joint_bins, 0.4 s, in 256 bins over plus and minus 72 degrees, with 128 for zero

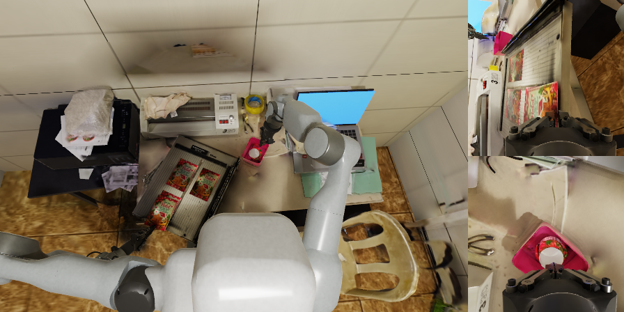R joints 47 76 -129 60 -113 -7 54, 587 -152 109, -5 20 -98, -96 -28 -1, 0. L joints 112 13 12 -110 23 8 -58, 214 335 51, 67 -53 -52, -51 18 -84, 8. Camera 41 -11 1234, 40 -1 -92, -1 -100 1

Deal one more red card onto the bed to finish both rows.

128 128 128 128 128 128 128 0 120 154 143 111 115 129 115 0
